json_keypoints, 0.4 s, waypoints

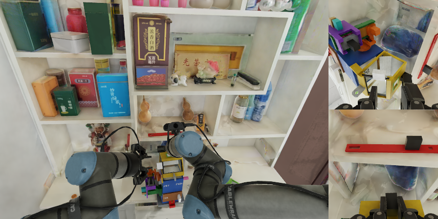R 508 13 266, 72 6 -69, 9 -100 0, 17. L 396 110 299, 61 -51 -61, 73 8 67, 36. Camera -95 108 817, 86 -9 -50, -8 -100 3
{"right": {"points": [421.4, 4.9, 348.4, 506.1, 31.2, 265.4, 509.6, -6.0, 265.6]}, "left": {"points": [323.0, 171.6, 371.6, 416.7, 112.5, 317.7, 375.6, 108.2, 280.0]}}

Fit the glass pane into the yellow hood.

{"right": {"points": [410.6, 3.3, 341.4, 500.9, 22.2, 264.1, 502.8, 2.3, 264.0]}, "left": {"points": [322.8, 171.7, 371.3, 416.6, 112.5, 317.5, 375.3, 108.1, 279.6]}}
